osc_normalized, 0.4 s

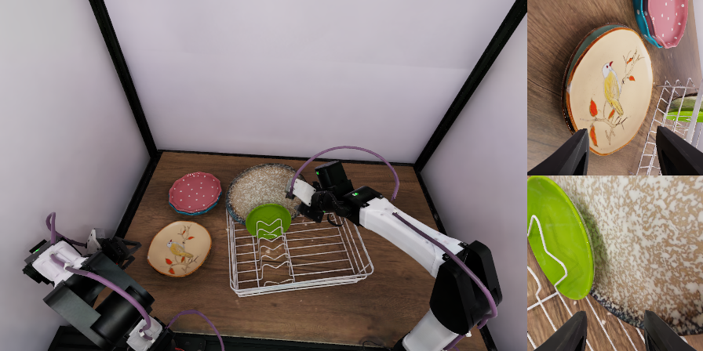R 381 -36 182, 49 46 -74, 87 -33 38, 37. L 212 430 129, 65 -40 -65, 46 -47 75, 44. Camera -130 61 859, 67 2 -74, 6 -100 2

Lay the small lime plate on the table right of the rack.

[0.024, 0.065, -0.042, -0.026, 0.005, 0.082, 0.19, 0.000, 0.000, 0.000, 0.000, 0.000, 0.000, -0.03]
